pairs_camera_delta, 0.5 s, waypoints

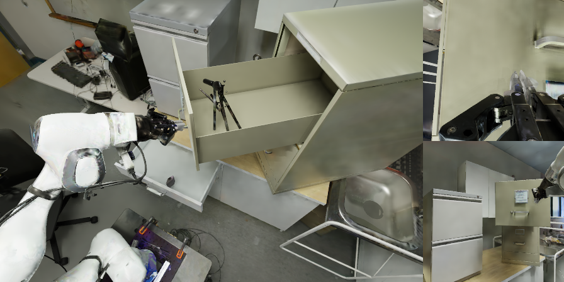R -97 -45 656, 73 -11 68, -54 -69 48, 0. Camera 1116, 0 -57 -82

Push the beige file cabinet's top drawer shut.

position x=+36 y=-8 z=+6 rotation rx=-0.1 ry=-0.2 rz=-0.3
